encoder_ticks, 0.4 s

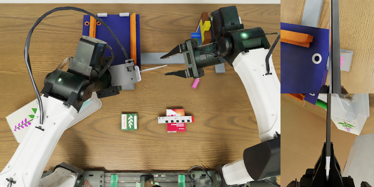R joints 11 96 94 -71 -57 81, 316 -50 287, 0 85 -52, -90 -23 -37, 42. L joints -22 76 75 -53 14 57, 302 89 245, 43 -42 -80, -90 -22 -37, 3. Camera 22 31 890, 33 -1 -94, 0 -100 1
2168,3142,3118,1239,1401,2974,42,1798,2908,2898,1440,2209,2695,3

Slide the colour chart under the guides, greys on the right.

2151,3150,3136,1210,1383,2948,43,1798,2908,2898,1440,2209,2695,0
